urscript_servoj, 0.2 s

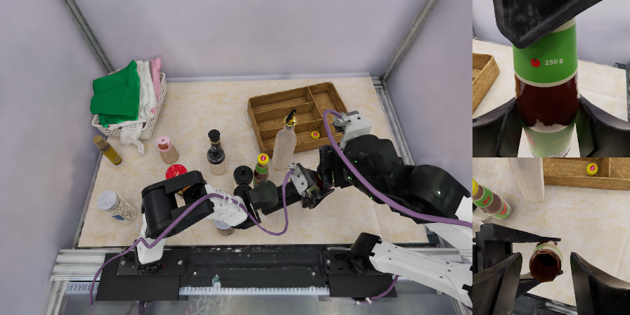R joints 49 48 66 -60 26 20, 190 -190 275, 76 21 -62, 28 -96 1, 52. L joints -71 115 52 72 -1 1, 189 -202 175, 35 -93 15, -94 -35 0, 51. Camera -110 22 860, 49 3 -87, 0 -100 -4
servoj([0.8506, 0.8414, 1.1570, -1.0460, 0.4579, 0.3502]) # right
rq_move(105) # right
servoj([-1.2312, 2.0098, 0.8989, 1.2567, -0.0128, 0.0103]) # left
rq_move(107) # left

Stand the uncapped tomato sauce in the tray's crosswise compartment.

servoj([0.8515, 0.8393, 1.1456, -1.0369, 0.4414, 0.3415]) # right
rq_move(218) # right
servoj([-1.2316, 2.0052, 0.8988, 1.2560, -0.0078, 0.0152]) # left
rq_move(148) # left
